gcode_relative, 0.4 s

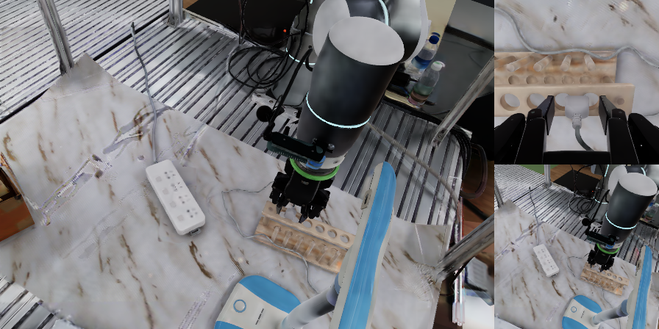R 481 193 100, 0 0 -100, 13 -99 0, 45. Camera 914 234 778, -58 -22 -79, -49 86 12

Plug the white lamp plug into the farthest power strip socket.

G91 G1 X-0.3 Y0.2 Z0.4 A0.1 B0.0 C0.0 S5.9
